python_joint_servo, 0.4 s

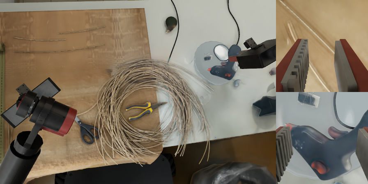R joints 152 -59 -102 -64 40 103 -22, 562 -442 127, 35 13 -93, 37 -93 1, 43. L joints -117 -105 126 -96 17 121 -67, 479 263 94, 27 20 -94, 60 -80 0, 17. Camera 292 71 792, 25 -18 -95, -14 -98 15
right.servo_j([2.657, -1.036, -1.789, -1.116, 0.697, 1.801, -0.383])
right.gripper.move(0.043)
left.servo_j([-2.044, -1.838, 2.203, -1.675, 0.293, 2.103, -1.161])
left.gripper.move(0.017)

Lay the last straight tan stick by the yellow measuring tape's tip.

right.servo_j([2.649, -1.039, -1.791, -1.116, 0.696, 1.800, -0.379])
left.servo_j([-2.111, -1.923, 1.932, -1.442, 0.306, 2.010, -1.460])
left.gripper.move(0.018)
